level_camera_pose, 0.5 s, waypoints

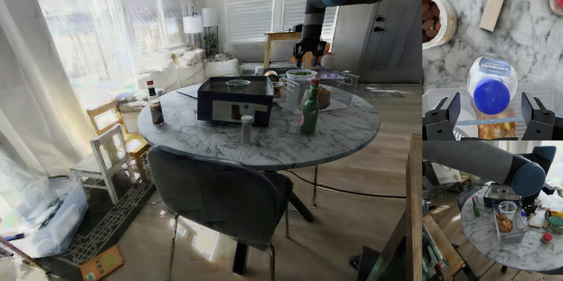R 417 174 964, 0 100 0, 99 0 12, 58. Camera 334, -3 49 87, 100 7 0
R604543491500600500599500512058

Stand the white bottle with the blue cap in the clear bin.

R604549491500600500599500512058
